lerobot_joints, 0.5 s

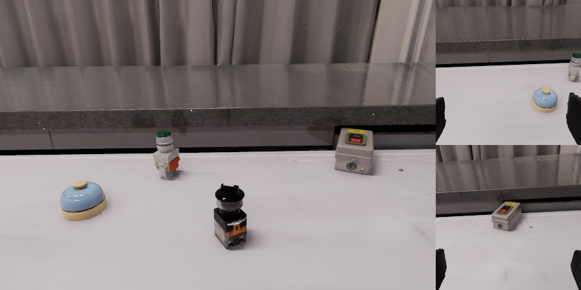R joints 0 -2 2 3 14 3, 177 -275 171, 98 4 -17, 2 -100 -9, 100. L joints -4 8 0 -1 10 2, 177 295 184, 97 -1 -22, -1 -100 -3, 100. Camera 3 -4 250, 92 2 -38, 1 -100 -2
{"right_j1.pos": -0.5, "right_j2.pos": -1.5, "right_j3.pos": 1.5, "right_j4.pos": 3.3, "right_j5.pos": 13.9, "right_j6.pos": 2.8, "right_grip.pos": 100, "left_j1.pos": -4.2, "left_j2.pos": 8.2, "left_j3.pos": -0.1, "left_j4.pos": -1.1, "left_j5.pos": 10.0, "left_j6.pos": 1.9, "left_grip.pos": 100}

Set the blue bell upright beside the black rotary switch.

{"right_j1.pos": -0.5, "right_j2.pos": -1.5, "right_j3.pos": 1.5, "right_j4.pos": 3.3, "right_j5.pos": 13.9, "right_j6.pos": 2.8, "right_grip.pos": 100, "left_j1.pos": -7.7, "left_j2.pos": 35.4, "left_j3.pos": -14.6, "left_j4.pos": 0.0, "left_j5.pos": 18.1, "left_j6.pos": 6.2, "left_grip.pos": 100}
